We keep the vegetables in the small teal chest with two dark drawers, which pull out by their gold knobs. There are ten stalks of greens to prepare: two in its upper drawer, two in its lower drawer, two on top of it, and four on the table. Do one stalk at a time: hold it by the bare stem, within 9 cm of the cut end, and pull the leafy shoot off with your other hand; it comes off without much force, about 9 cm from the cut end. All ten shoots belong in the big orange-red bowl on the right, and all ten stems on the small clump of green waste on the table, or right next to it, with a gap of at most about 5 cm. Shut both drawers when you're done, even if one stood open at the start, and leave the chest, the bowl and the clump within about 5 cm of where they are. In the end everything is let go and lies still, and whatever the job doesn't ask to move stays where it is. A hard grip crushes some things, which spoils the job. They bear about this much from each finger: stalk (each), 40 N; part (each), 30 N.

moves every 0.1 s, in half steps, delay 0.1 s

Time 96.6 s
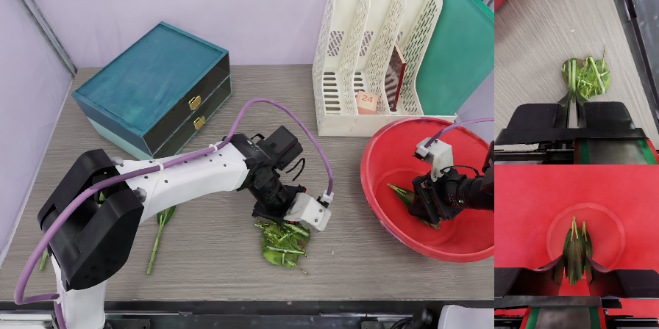C559 R594666317467583544583503555042 L520667307550582473449503414006

R505506505501500496518 L491522480493502506514
R505508503501500496515 L491520482493502506511
R505508503 L491518482495502505500
R504506501 L492514485495502503500
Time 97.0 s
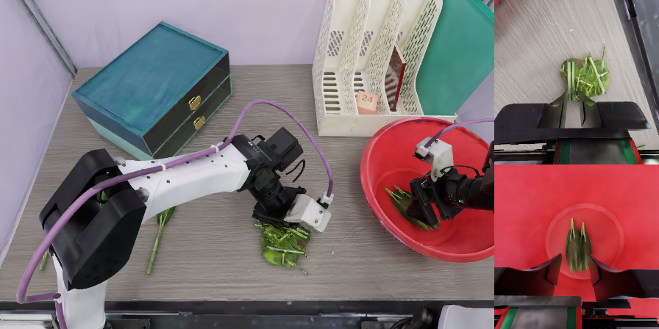C559 R594666317468583545583502555059 L520669306549582471449501414020

R504504501 L493510489
R504504499 L497502497
R502504500
R501504498
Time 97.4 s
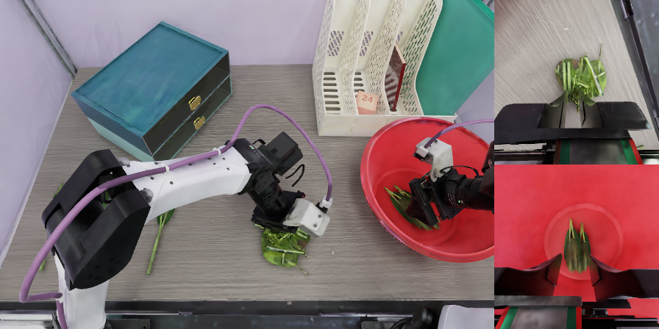C559 R595667318469583546583501555059 L519670305548582470448499415020

hold
hold
hold
hold
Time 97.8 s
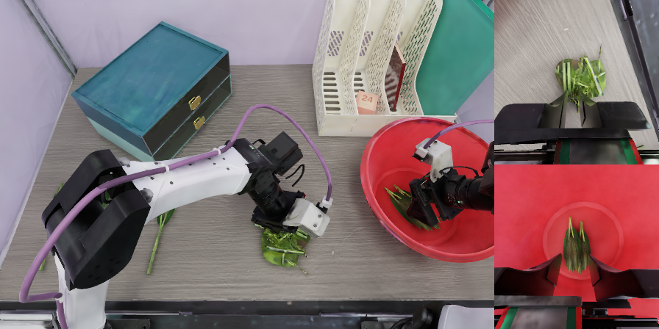C559 R595667317469584545584501555059 L519670305548582470448499415020

R498472500 L494478500500492502500
R498446500 L487456499499484502500
R496416501503498503500 L474452496499474502500
R498388509509498504500 L464448495500466502500
R497376511512496505500 L458446498504460501500
R487378505513494511513 L463450507508458500500
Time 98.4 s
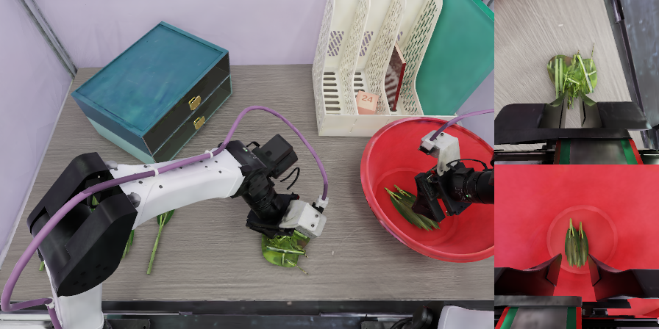C559 R595659318469584546583500555059 L514668301547583470456492411020

R482382501515492517513 L465458517510454499500
R479384497517492520509 L464468519510454499500
R475380500520490522500 L456472521511448501521
R471376501522488523500 L452472522513444501521
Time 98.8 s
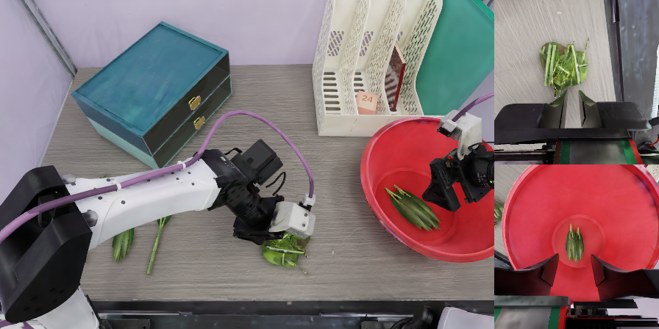C559 R596645319466580550582500557071 L507665297549584477472490404023

R471396501519490520500 L465472525514452499514
R473408499517490520500 L461472526514450499500
R472416497517492518500 L457476527514446499500
R479428497514494515500 L444480522512438499500
